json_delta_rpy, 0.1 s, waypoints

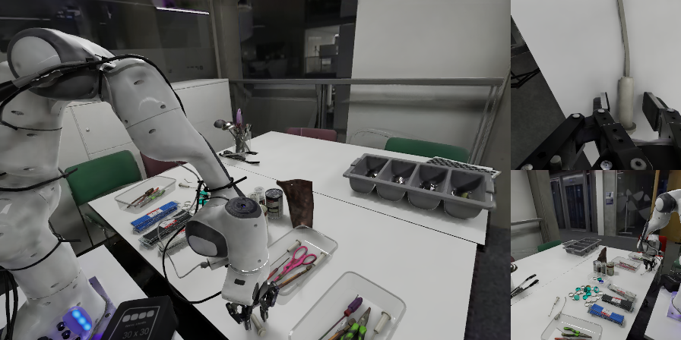R 304 -363 21, 0 0 -100, 94 -35 0, 40. Camera 27 -674 627, 65 64 -41, 68 -73 -7

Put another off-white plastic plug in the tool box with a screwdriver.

{"arm": {"position": {"x": 0.6, "y": -0.6, "z": 1.1}, "rotation": {"roll": 0.2, "pitch": 0.0, "yaw": -0.1}, "grip": 0.46}}
